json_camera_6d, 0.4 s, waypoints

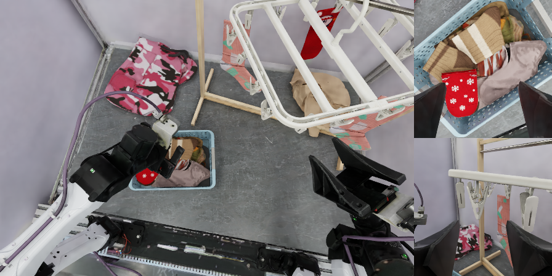R 234 30 426, -49 -82 -30, 82 -55 17, 57. L -130 45 673, 37 -25 90, 82 55 -18, 85. Camera 858, 0 -28 -96
{"right": {"position": [0.234, 0.030, 0.426], "rotation": [0.304, 0.162, -0.939, 0.819, -0.548, 0.171], "gripper": 0.057}, "left": {"position": [-0.130, 0.045, 0.673], "rotation": [0.446, -0.798, -0.405, 0.816, 0.549, -0.181], "gripper": 0.085}}

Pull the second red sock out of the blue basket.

{"right": {"position": [0.233, 0.030, 0.425], "rotation": [0.305, 0.168, -0.937, 0.815, -0.555, 0.165], "gripper": 0.058}, "left": {"position": [-0.198, 0.075, 0.729], "rotation": [0.554, -0.832, 0.001, 0.822, 0.547, -0.159], "gripper": 0.086}}
